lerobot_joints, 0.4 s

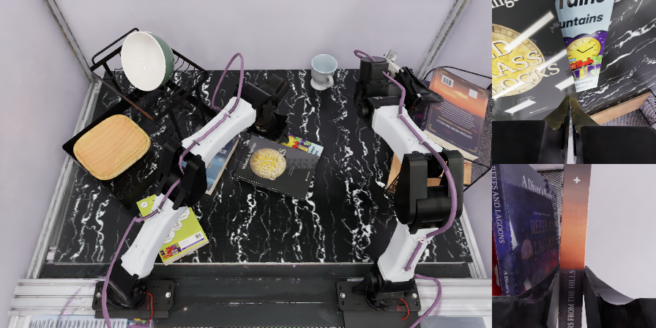R joints 5 106 81 -6 74 -53, 419 -441 270, 31 -94 -14, -8 -17 98, 22. L joints -39 145 140 -66 3 -99, 421 -84 95, 24 -25 -94, 82 -46 33, 0. Camera -172 10 975, 50 1 -86, 1 -100 -1
{"right_j1.pos": 4.7, "right_j2.pos": 105.9, "right_j3.pos": 80.9, "right_j4.pos": -6.1, "right_j5.pos": 74.3, "right_j6.pos": -52.7, "right_grip.pos": 26, "left_j1.pos": -39.2, "left_j2.pos": 145.3, "left_j3.pos": 140.5, "left_j4.pos": -65.7, "left_j5.pos": 2.6, "left_j6.pos": -99.3, "left_grip.pos": 0}

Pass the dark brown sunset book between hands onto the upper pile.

{"right_j1.pos": 4.5, "right_j2.pos": 104.6, "right_j3.pos": 78.4, "right_j4.pos": -4.7, "right_j5.pos": 70.1, "right_j6.pos": -53.1, "right_grip.pos": 0, "left_j1.pos": -39.2, "left_j2.pos": 145.3, "left_j3.pos": 140.5, "left_j4.pos": -65.7, "left_j5.pos": 2.6, "left_j6.pos": -99.3, "left_grip.pos": 0}
